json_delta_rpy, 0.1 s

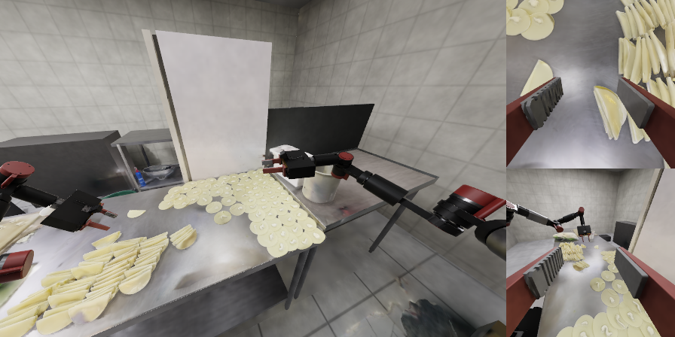R 568 -46 322, -1 99 -12, 100 1 0, 56. L 513 622 79, 21 -54 -82, -95 -32 -3, 59. Base. Camera 100 2 583, 87 0 -50, 0 -100 0

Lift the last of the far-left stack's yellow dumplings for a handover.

{"right": {"grip": 0.81}, "left": {"grip": 0.83}, "base": {"forward": -2.6, "left": 4.4, "turn_left": -0.4}}
